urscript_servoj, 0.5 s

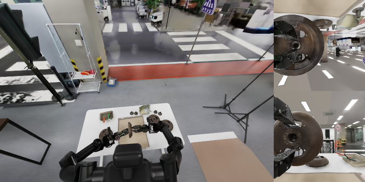R joints -38 -32 39 -62 -94 72 42, 413 -18 182, -1 100 1, 0 1 -100, 64. L joints -25 55 -59 -101 128 20 -22, 407 9 178, 41 -91 -1, 0 -1 100, 24. Camera -67 -39 1278, 69 -4 -73, -5 -100 0
servoj([-0.6707, -0.5630, 0.6744, -1.0865, -1.6453, 1.2642, 0.7416]) # right
rq_move(81) # right
servoj([-0.4355, 0.9555, -1.0300, -1.7597, 2.2322, 0.3511, -0.3859]) # left
rq_move(189) # left

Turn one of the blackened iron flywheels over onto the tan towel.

servoj([-0.6746, -0.5722, 0.6842, -1.0812, -1.6246, 1.2625, 0.7734]) # right
rq_move(27) # right
servoj([-0.4377, 0.9527, -1.0299, -1.7581, 2.2318, 0.3549, -0.3909]) # left
rq_move(253) # left
